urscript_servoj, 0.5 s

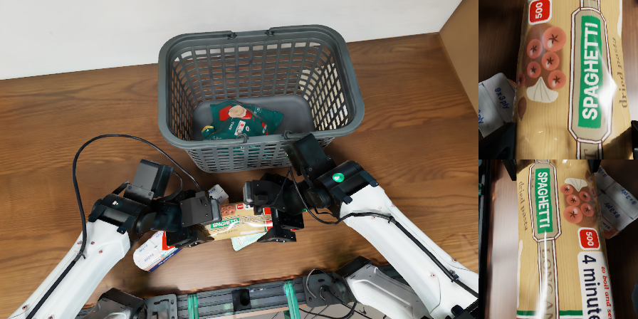R joints 23 67 48 -53 -37 -55, 169 -65 159, -2 64 -77, 99 -6 -8, 106. L joints -27 70 43 -45 35 55, 174 58 130, -1 -63 -78, -100 -2 3, 76. Camera 21 -1 830, 39 -5 -92, -13 -99 0
servoj([0.4016, 1.1773, 0.8344, -0.9291, -0.6498, -0.9551]) # right
rq_move(8) # right
servoj([-0.4704, 1.2166, 0.7508, -0.7838, 0.6060, 0.9579]) # left
rq_move(80) # left

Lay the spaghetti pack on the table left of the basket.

servoj([0.2166, 1.1484, 1.1327, -1.3262, -0.6640, -1.1300]) # right
rq_move(35) # right
servoj([-0.2204, 1.1604, 0.7474, -0.9769, 0.6699, 1.2051]) # left
rq_move(173) # left
